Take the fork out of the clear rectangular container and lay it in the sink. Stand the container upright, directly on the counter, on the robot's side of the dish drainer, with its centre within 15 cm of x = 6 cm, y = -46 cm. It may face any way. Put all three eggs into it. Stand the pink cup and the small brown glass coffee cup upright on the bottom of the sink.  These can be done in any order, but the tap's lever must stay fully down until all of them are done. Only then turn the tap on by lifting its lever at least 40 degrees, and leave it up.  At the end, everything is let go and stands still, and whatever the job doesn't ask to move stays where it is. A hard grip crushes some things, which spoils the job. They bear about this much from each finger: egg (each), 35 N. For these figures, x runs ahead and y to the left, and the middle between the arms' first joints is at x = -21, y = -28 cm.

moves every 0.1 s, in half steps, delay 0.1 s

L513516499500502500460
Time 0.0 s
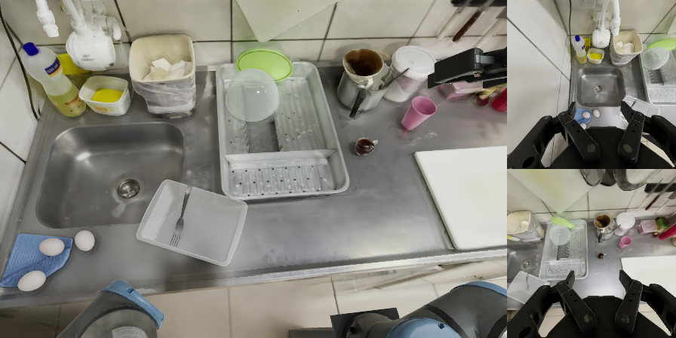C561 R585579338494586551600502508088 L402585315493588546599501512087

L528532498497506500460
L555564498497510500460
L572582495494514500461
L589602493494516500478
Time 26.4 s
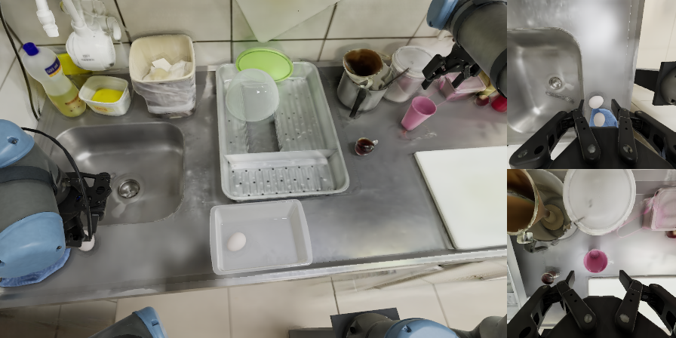C561 R641646404500600500599500511087 L416660299496600498507498400056

L376506473502524496500
L392506475502522496500
L427504483500514497500
L445502488501510499500
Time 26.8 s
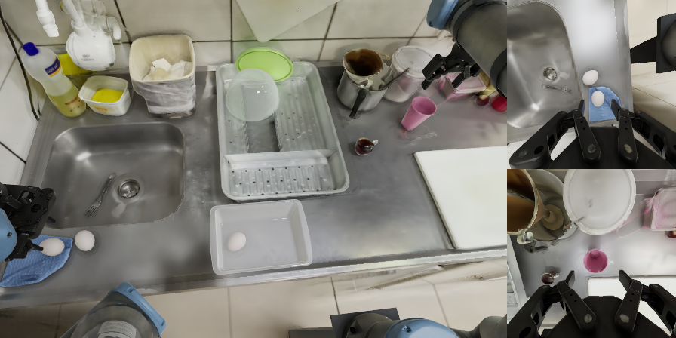C561 R641646404500600500599500511087 L397661295499600499494499400056

L476500495
L487498498
hold
hold
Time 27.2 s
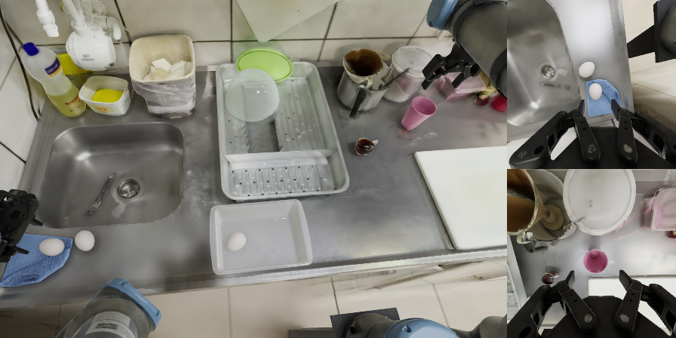C561 R641646404500600500599500511087 L390661293500600500489500401056

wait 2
L499520501
L499540501500502500500
L501572501
L501584501
L503584500
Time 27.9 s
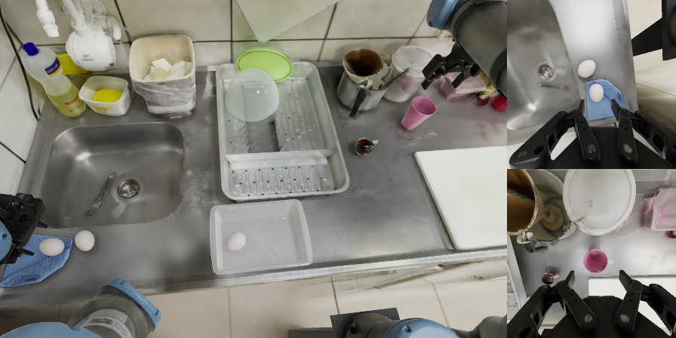C561 R641646404500600500599500511087 L389669294500600500488500401056

L500574500
L501556499
L501546499
L501524499
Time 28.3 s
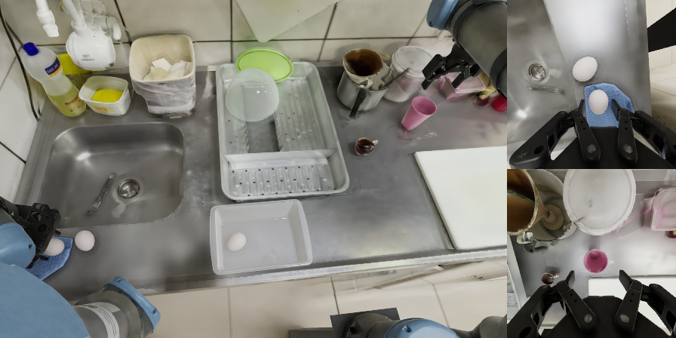C561 R641646404500600500599500511087 L389680294500600500488500401056

L501510499
L501500499501502499484
L501500499501502499484
L501502499500500500484
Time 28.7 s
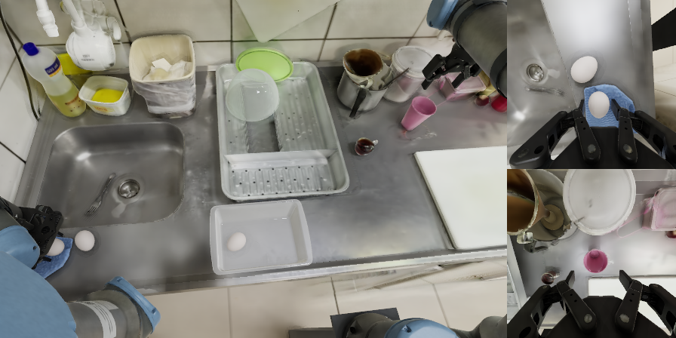C561 R641646404500600500599500511087 L389683294500600500488500401055

hold
hold
hold
hold
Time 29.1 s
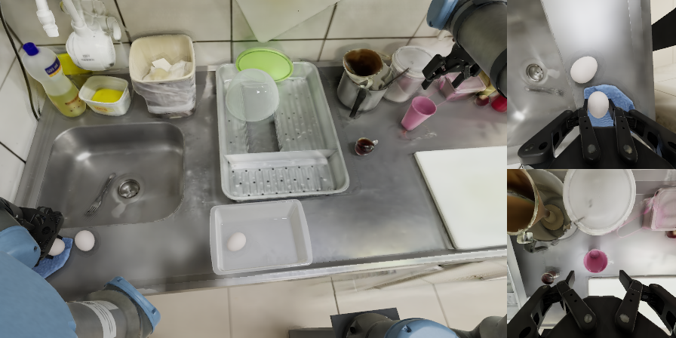C561 R641646404500600500599500511087 L390683294500600500488500401041

L501480501
L501460501
L508422509
L515404516
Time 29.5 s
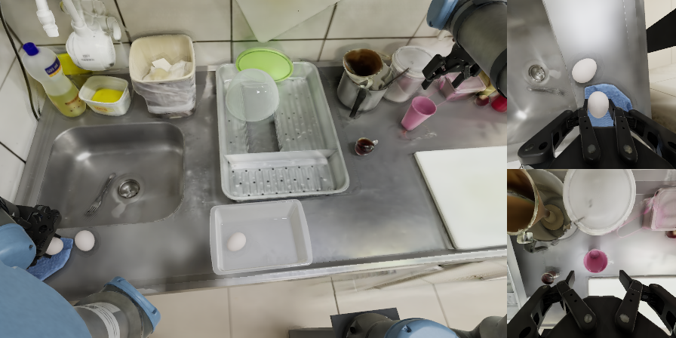C561 R641646404500600500599500511087 L390681294500600500488500401041

L523398522
L525410523
L519434518
L512452513
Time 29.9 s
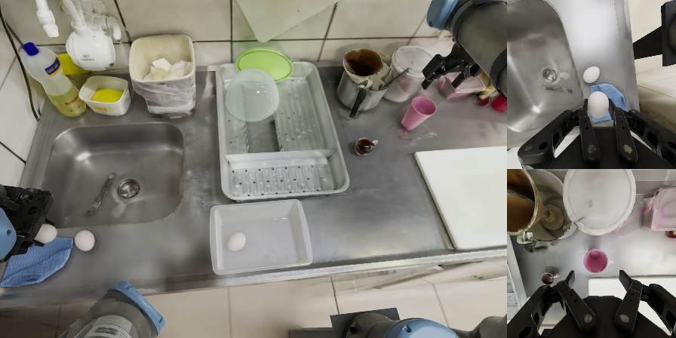C561 R641646404500600500599500511087 L394663297500600500488500401041

L505478506
L501488504
hold
hold
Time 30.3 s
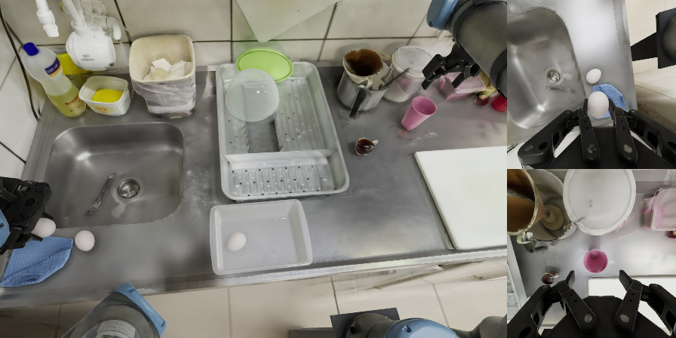C561 R641646404500600500599500511087 L396659298500600500488500401041

hold
L522498506
L546498509
L594496516
L624496518
L654496521
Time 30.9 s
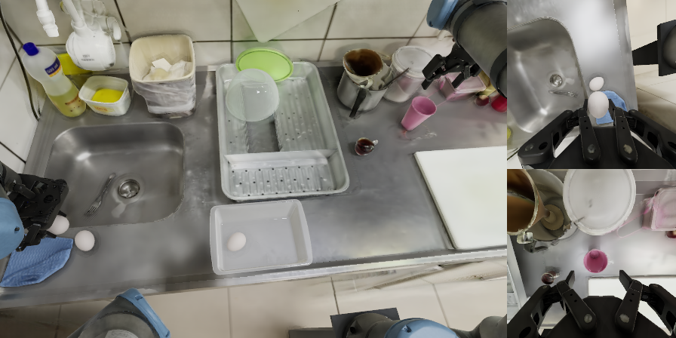C561 R641646404500600500599500511087 L406658300500600500488500401041

L656498518
L661498514
L659498512
L658498511
